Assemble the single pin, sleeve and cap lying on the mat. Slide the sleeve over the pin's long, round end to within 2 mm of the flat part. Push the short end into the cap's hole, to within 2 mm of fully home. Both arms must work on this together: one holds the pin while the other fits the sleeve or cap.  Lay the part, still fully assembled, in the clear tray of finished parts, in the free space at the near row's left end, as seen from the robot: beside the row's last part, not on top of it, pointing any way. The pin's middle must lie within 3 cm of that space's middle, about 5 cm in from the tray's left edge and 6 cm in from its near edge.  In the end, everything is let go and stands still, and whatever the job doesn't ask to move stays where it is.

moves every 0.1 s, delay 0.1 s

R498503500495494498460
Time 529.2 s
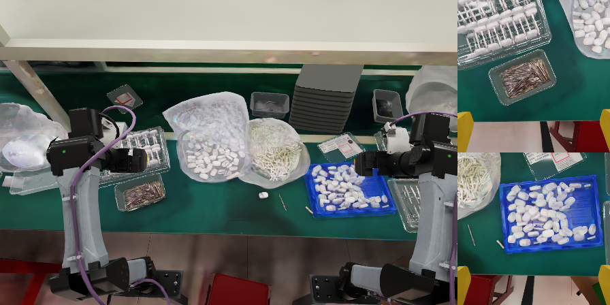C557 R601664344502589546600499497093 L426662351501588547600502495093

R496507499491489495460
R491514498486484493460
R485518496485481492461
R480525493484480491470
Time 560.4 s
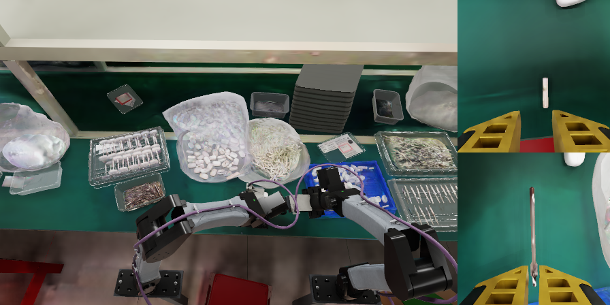C557 R560730344461586533489460591004 L520728332505594533599500484020

R491474511517489505497 L502511500
R491474510516490505497 L502510501
R492475510516491505497 L503509501
R493475509515491505497 L505508501
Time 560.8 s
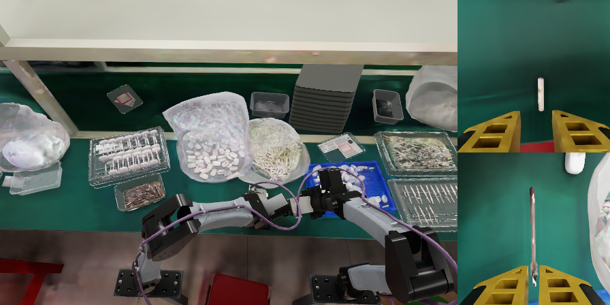C557 R560730345458584536481453586004 L521731331503595532599502483020

R493475510519488504497 L505506502
R493474511523484504497 L505503502
R493475510526481503497 L505501503
R493474511528479502497 L504500503
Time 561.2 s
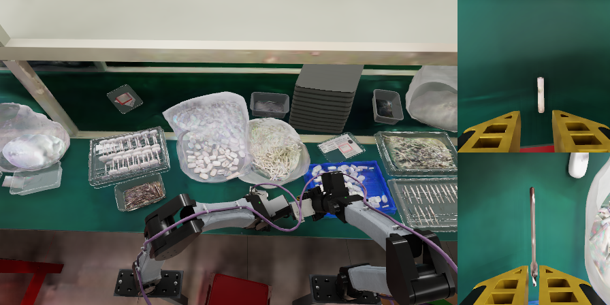C557 R561730345456581539472446580004 L521733331502595532598504483020

R491472512530479502497 L504500503
R491471513531480502497 L504500503
R490471513526485503497 L503500503
R491470513520490504497 L502500502
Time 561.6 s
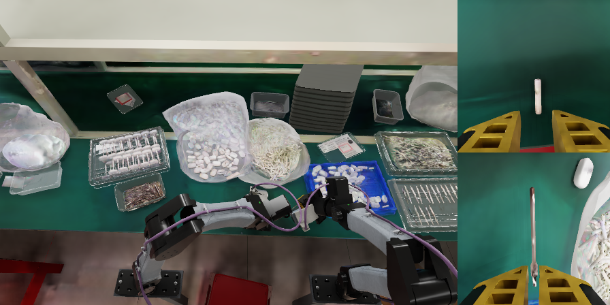C557 R561731345451575544458435564004 L522733331503595532599502483020

R491470513516493505497
R492472511513495505497
R492474510511496505497
R493475509510497505497
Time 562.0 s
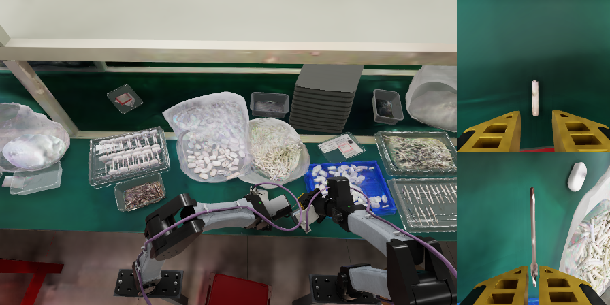C557 R560729346449572547455431556004 L522733331504595532599502484020

R494478508508498504497
R496484506506498503497
R498491504503499502497
R499495503
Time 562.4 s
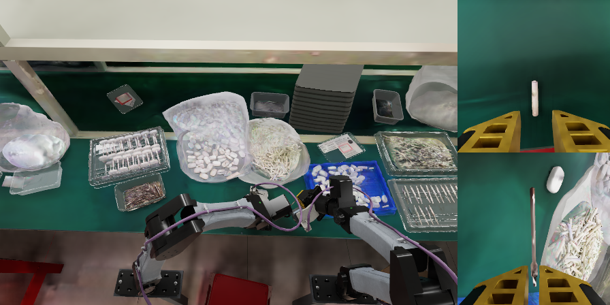C557 R559725347446567551456426550004 L522733331504595532599502484020

R499496503
R500497503
R500497503
R500497503
R500497503
R500498502
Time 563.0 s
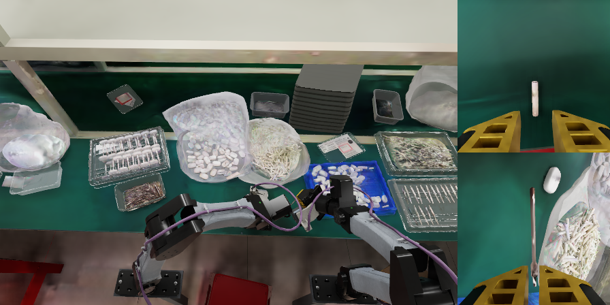C557 R559724348445566551456425550004 L522733331504594533599502484020

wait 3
L500504500
L500508500
L500510500
L500511499
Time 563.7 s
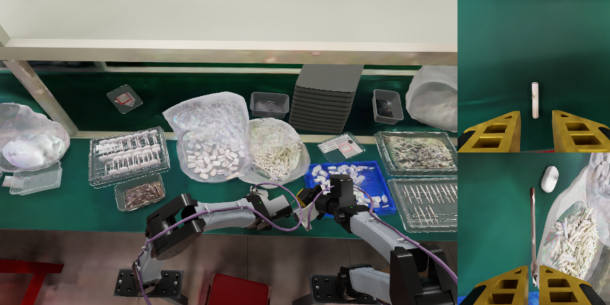C557 R558723348445566551456425549004 L522733332503594533599502484020

L499512499
L497513499
L495513498
L494511497
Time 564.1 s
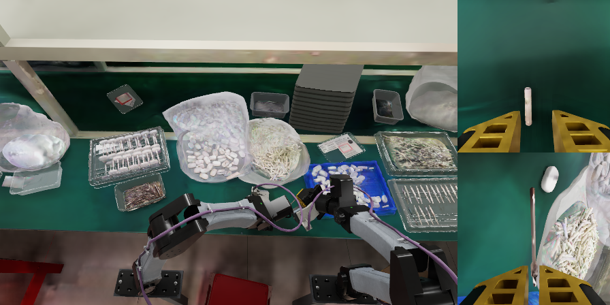C557 R558723348445566551456425549004 L524735332505594533599500484020

L492510496
L491510496499501503500
L491510496498501503500
L490510496498501503500
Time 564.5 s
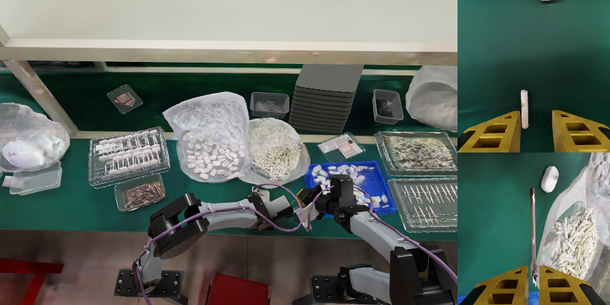C557 R558723348445566551456425549004 L525736332506594534599500484020

L492508496499500503500
L495505498
L499502499
hold
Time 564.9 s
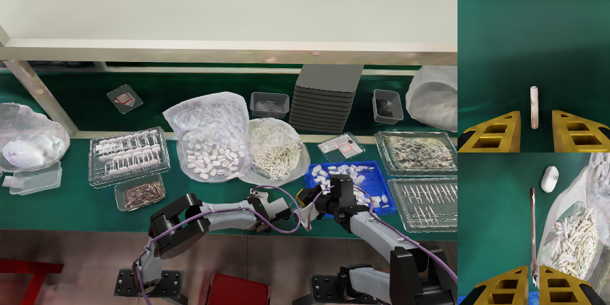C557 R558723348445566551456425549004 L522738331503594533599502484020

L499503500
L499506500
L499508500
L500506500
L501503500
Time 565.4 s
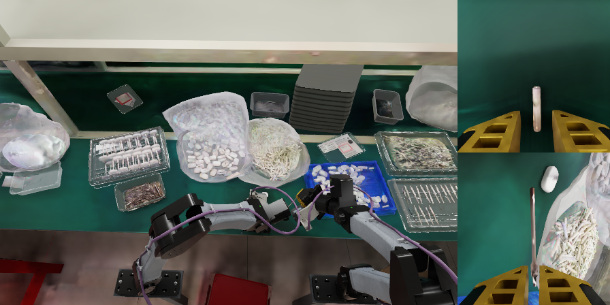C557 R558723348445566551456425549004 L522739331503594533599503484020

L500503500
L499503500
L499503499
L499503499
L499503499
L498503499
L499503499
L499503499
L499503499
L499503499
L499503499
L498503499
L499503499
L499502499499500500495
L499502499499500500495
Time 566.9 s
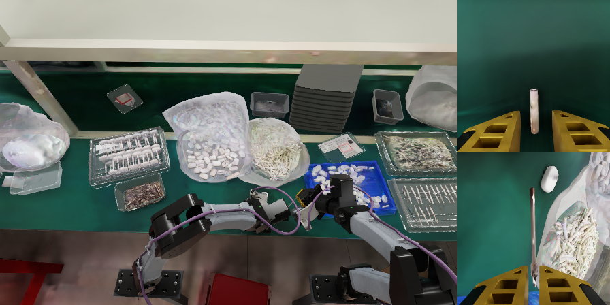C557 R558723348445566551456425549004 L523739332504594534599502484019

L498502499499500501495
L497502499499500501495
L497502499498500501495
L496502499498500501495
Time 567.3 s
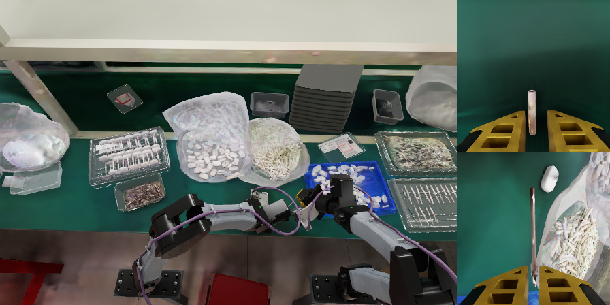C557 R559723348445566552456425549004 L523739332504594534599501484012

L497502498498500501495
L497502497498501501495
L498502496498501501495
L498502497498501501495
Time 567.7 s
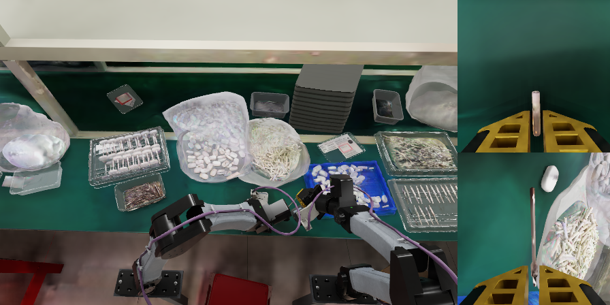C557 R559723348445566552456425549004 L523739332505594535599501484005

L498502497
L498502497498500501509
L498502497
L498502497
L498502497
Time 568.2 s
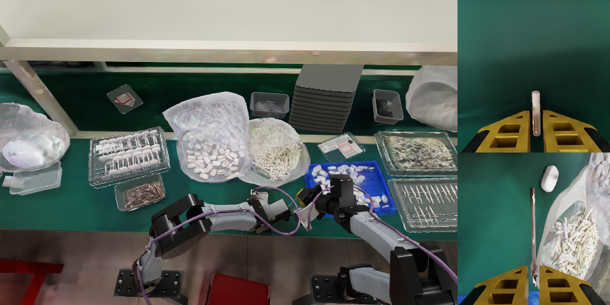C557 R559723348445566552456425549004 L523739332505594535599501484005

L498502497
L498502497
L498502497
L498502497
L498502497
L498502497
L498502497
L498502497
L498502497
L498502497
L496487496497503498500
L494472495496505495500
L494471494496506495500
L493464493494509490500
L496458495494512484500
R487500500 L497453497494515478500
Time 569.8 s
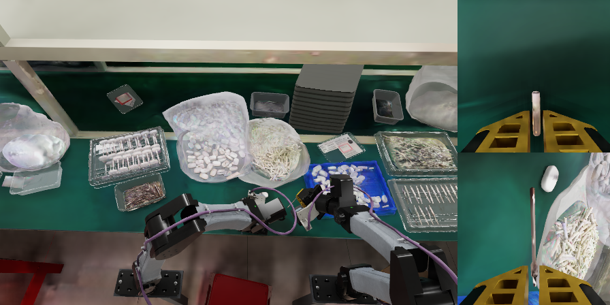C557 R559723348445566552456425549004 L519739329507596527597499477005

R474500500501499499497 L504450500496517473500
R465500501 L511452502497518470500
R462501502501500499497 L515455503498519469500
R465502505 L518458505498519468500
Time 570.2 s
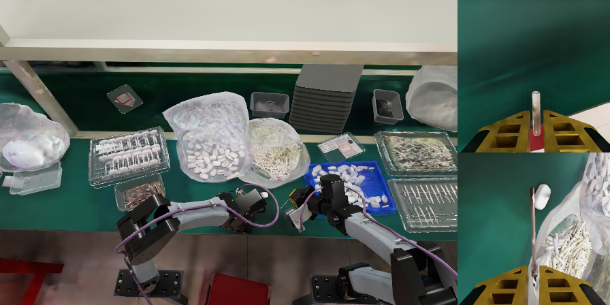C557 R550723347444565551453424546004 L512734325522597512593483467005

R466502507500503499497 L520459506499519468500
R477500509501504499497 L522460508502515473500
R479499510501504500497 L524460509503515474500
R481500509501504500497 L525460511504514475500
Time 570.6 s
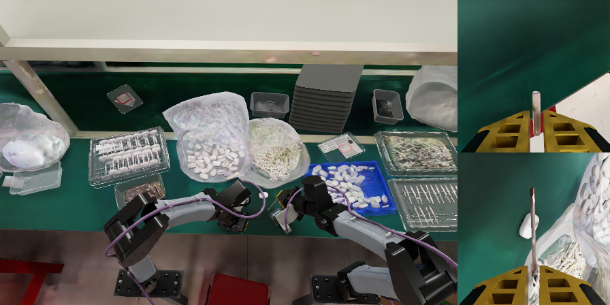C557 R540723347444566550451425545004 L511733324538592498584464459005

R479501507 L522462513504512475500
R482501506 L520465512505510478500
R489501506 L521467513505509480500
R493501506 L522468515505508482500
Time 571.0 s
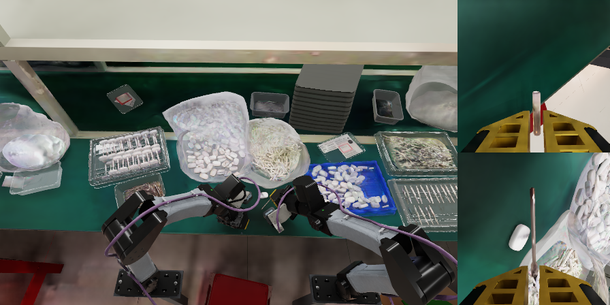C557 R535723348445566551451425544004 L512730325550586490575452454005

R496501506 L523470518505507483500
R496501505 L523472520505506484500
R496502504 L526469522506506484500
R496502504 L528465525507506483500
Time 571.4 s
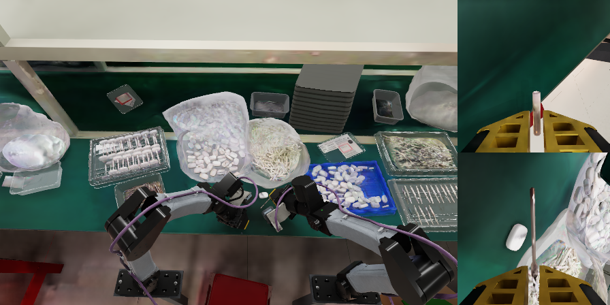C557 R535723349445566552452425545004 L513731325553583484570446453005

R496502503 L527464524508504484500
R497500502 L523465521509503485500
L520467518509502487500
L519467518509502488500
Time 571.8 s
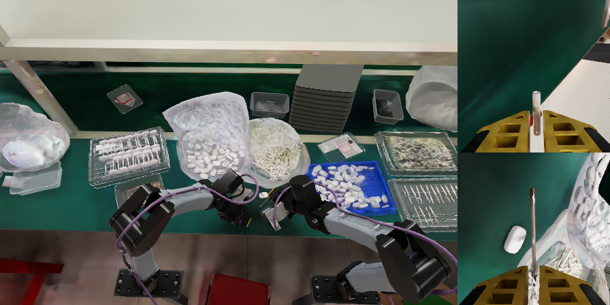C557 R534723349446566552453425546004 L515731326556580481566443451005

L519468518509501488500
L518468518508501489500
L516470517508501490500
L512476512506500492500
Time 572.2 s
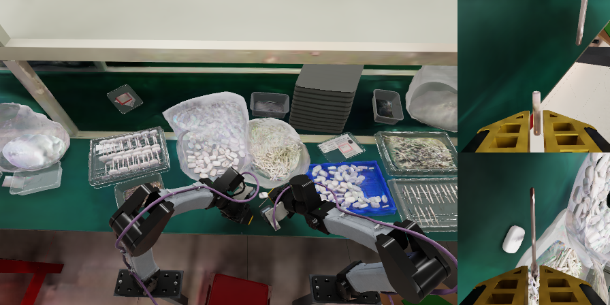C557 R534723350446566552453425546004 L517728328560578483563441449005

L506484506504500495500
L502490502503500497500
L501494501
L500498500
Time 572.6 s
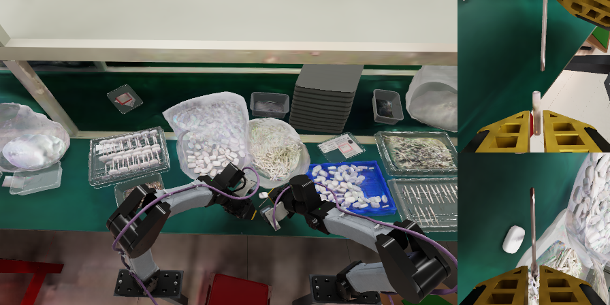C557 R534723350446566552453425546004 L520723331564575486559439446005

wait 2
L499501499
L499501499
L499501499
L499502499
L499502499
L499502499
L499502499
R499501498 L499502499
R498501497 L499502499
R497502495 L499502499
R498502495 L499502499
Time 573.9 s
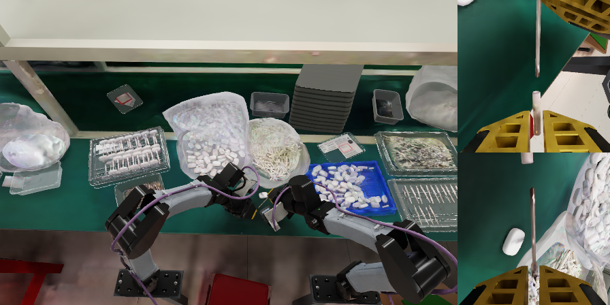C557 R533723349445566552452425545004 L520722331565575486558439446005

R500502497 L499502499
R502502498 L499502499
R503502499 L499502499
R502502499 L499502500
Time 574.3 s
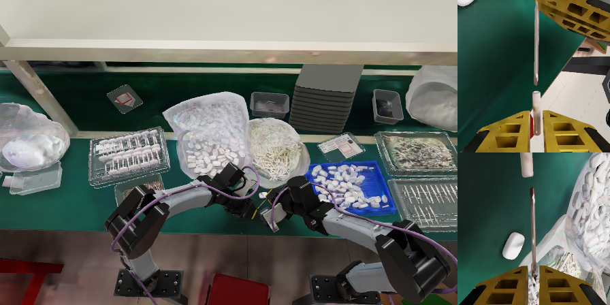C557 R532723348445566552452425545004 L520722331565575486558439446005

R502502499 L499501500
R502502498
R502502498
R502503497
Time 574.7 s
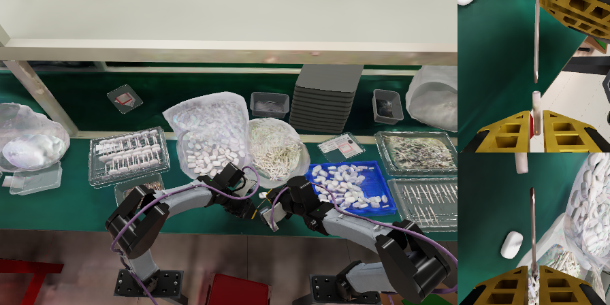C557 R532723349445565552453424545004 L520722331565575486558439446005

R502503497
R502503497
R501501498
hold
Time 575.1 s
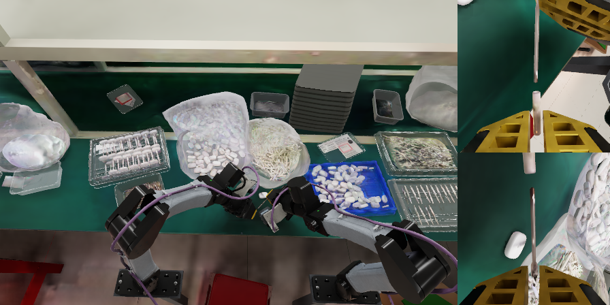C557 R533724348446566552453425546004 L520722331565575486558439446005

hold
hold
R500499500
R500500501499500501497
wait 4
R497500499
R495500496499498500497
R493500495500497500497
R491500493500497500497
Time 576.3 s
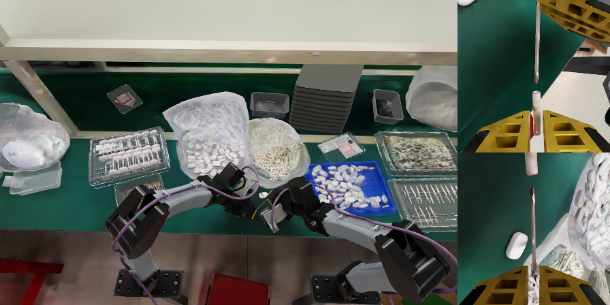C557 R533724348446566552453425546004 L520723331565575486559440446005

R493500495
R496500497
hold
hold
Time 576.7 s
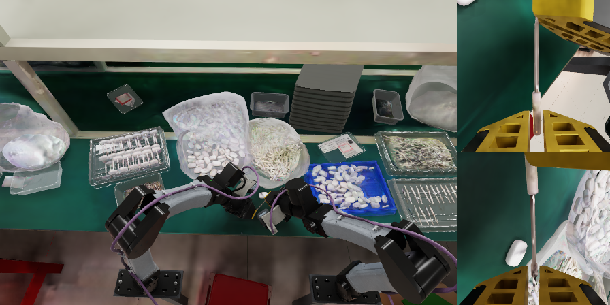C557 R531724347444566551452425545004 L520723331565575486559440446005

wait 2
R497500498500499500497
R495500497
R494500495500497500497
R493500495
R493500494500497500497
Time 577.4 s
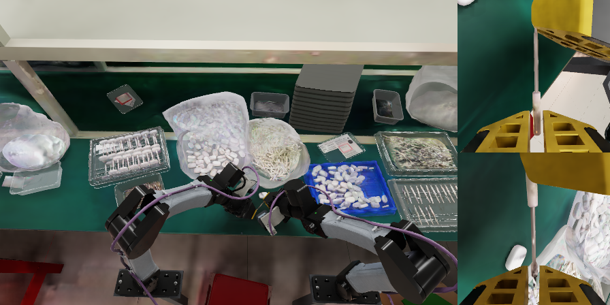C557 R529724345444566550451425545004 L520723331565575486559440446005

R493500494500497500497
R493500494
R493500493
R493500492500501500497
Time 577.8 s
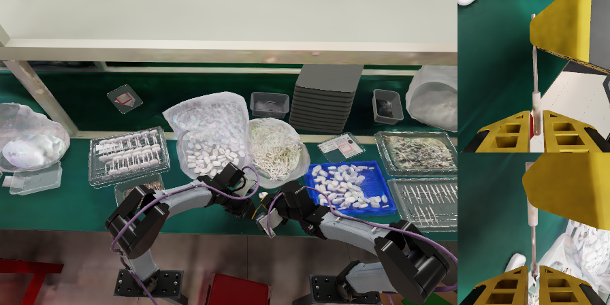C557 R527724343442566548450425543004 L520723331565575486559440446005

R494500492
R494499491500503500497
R495499493501504500497
R496498493501503500497
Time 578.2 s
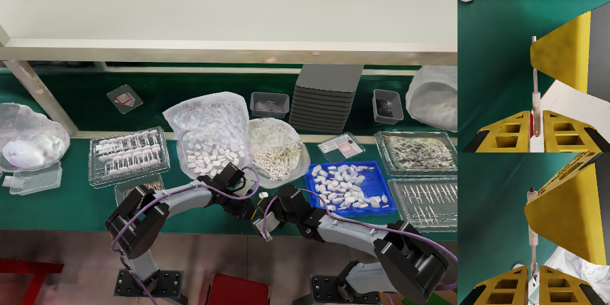C557 R524725340442567547450425544004 L519723331564576486560440446005

R496498493501503500497 L502499501
R498497495501503500497 L502498501
R499497496501503500497 L502498501
R499497496501503500497 L502498501
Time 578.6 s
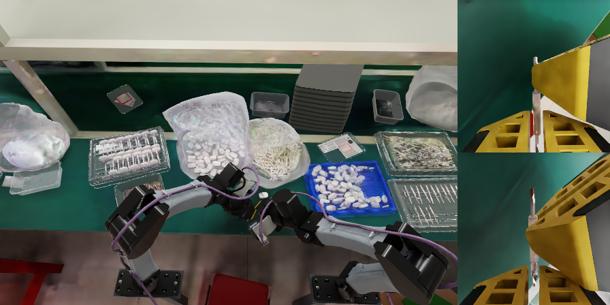C557 R522725338443567548450426544004 L519723331563576486560440447005

R498498495 L502499501
R498498496 L502499501
R498497496 L502498501
R498497496 L503498501
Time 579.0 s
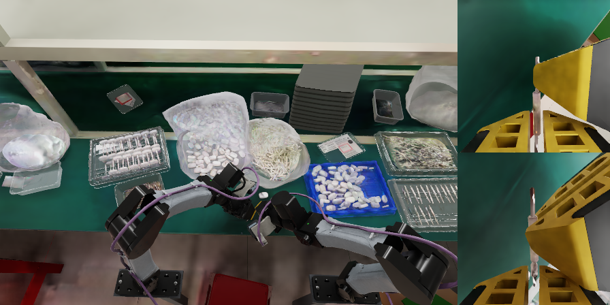C557 R522725338445567550451426546004 L519723330563576486560440446005

R498497497 L503498501
R498497497 L502498501
R498497497 L502498501
R497497497 L502498501
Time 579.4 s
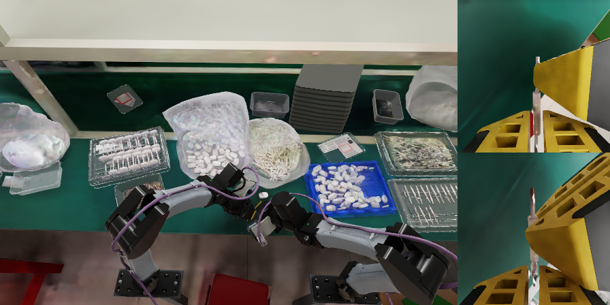C557 R522725338445567551452426546004 L519723330564576486559440446005

R497498497 L502499501
R497498498 L501499502
R497498498 L501499502
R497499498 L501499502
R497499498 L501499502
R497499498 L501500502
R497499498 L501499502
R497499498 L501499502
R497499498 L501499502
R497499499 L501499502
R497499499 L501499502
R497499499 L501499502500500500490
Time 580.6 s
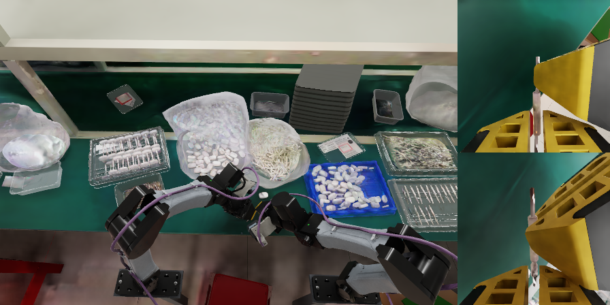C557 R523724337446567551451426546004 L519723330564575485559440446005

R497499499 L501499502
R497499499 L501499502
R498499499 L501499502
R498499499
R498499499500499501514
R498499499500499501511
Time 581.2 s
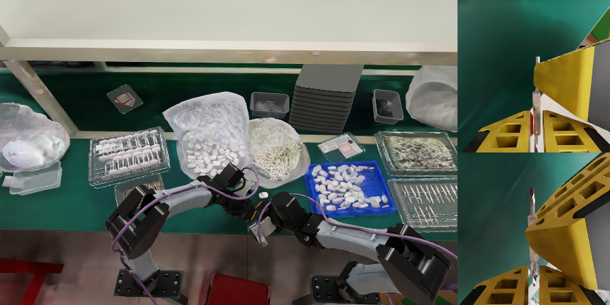C557 R523724337446567551451426546005 L519723330564575485559440446005

R498499499500499501508
R498499499 L502499502
R498499499 L502499502
R498499499 L502499502
R505494499 L502499502
R511490499 L502499502
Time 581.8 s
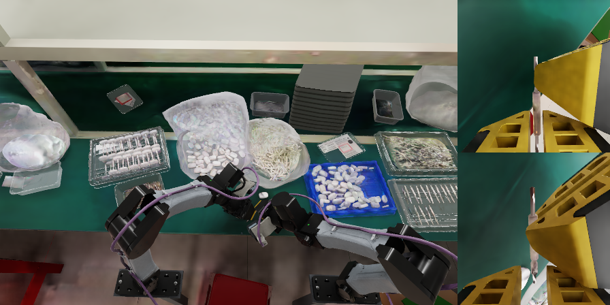C557 R523724337446567551451425545014 L519723330564576485559439447005

R518490506498504504536 L499498499
R525497513495508506536 L496497496
R528508517491515507520 L493497493
R527513518490521508500 L488498489
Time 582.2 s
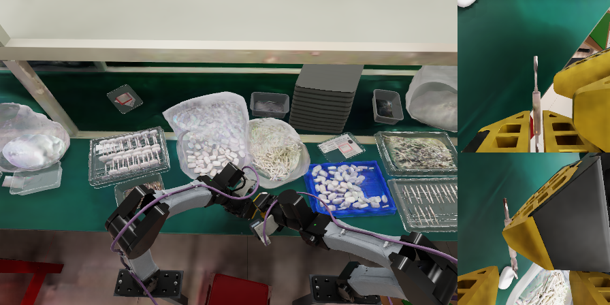C557 R522718337438561550457421543049 L520722331566574487558439446005

R525511521490526511500 L483500486497502502496
R524509524490530513500 L479504484495502502496
R525509527489532514500 L476508483493503503496
R524510529489533514500 L476509483492504502496
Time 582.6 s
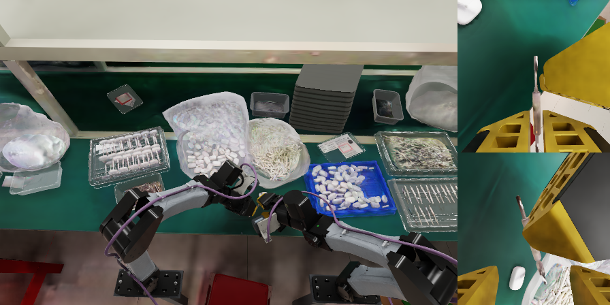C557 R524719338436557552472420554050 L520718333569572490556439444005

R525512530488534513500 L478507483491506502496
R527515531488535512500 L478506482491506502496
R528516532488537512500 L478506481490507502496
R529516533489538512500 L478506481490507502496
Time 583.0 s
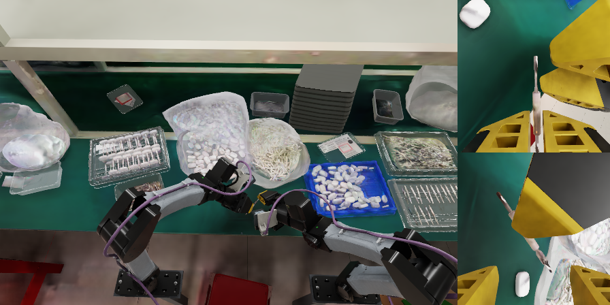C557 R523719340435552556495424565050 L518717335571570490554437444005

R529517533489538512500 L478505482489507502496
R529516532489538512500 L479504484489507502496
R529515531489538512500 L481503485489507502496
R529515530490538512500 L484502487489507502496
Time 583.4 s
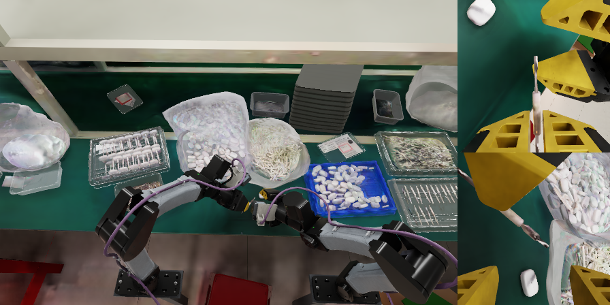C557 R524721345441550563520433571050 L514716336573568487551435444005

R527516529490538513500 L485504488489507502496
R527516528490537513500 L485506488488507502496
R527515528490538513500 L484510487486507502496
R527513528491538513500 L484511486486507502496
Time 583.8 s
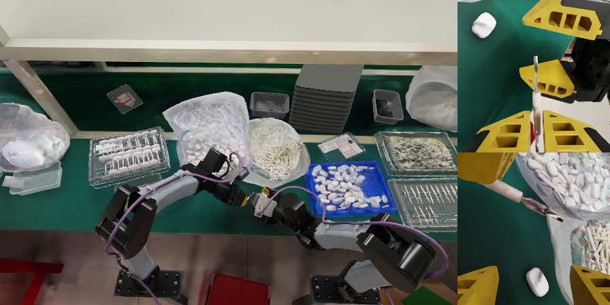C557 R524723347446549569541444572050 L513713339574565486547434442005

R525512528491538514500 L485510486486507502496
R525510529492538514500 L487509486486507502496
R524507530493538514500 L488509486486507502496
R523505530494538515500 L488509485485507501496
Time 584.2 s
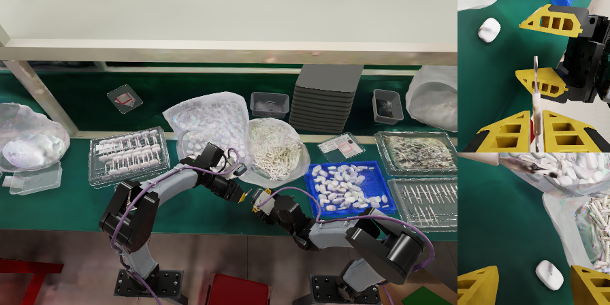C557 R525727349455551573564462566050 L512712342575563483543432441005

R523507528494538514500 L487510484485507501496
R525509527493539514500 L487509483485507501496
R526510526493539514500 L489509482485507501496
R527511524493539513500 L490508481484506501496
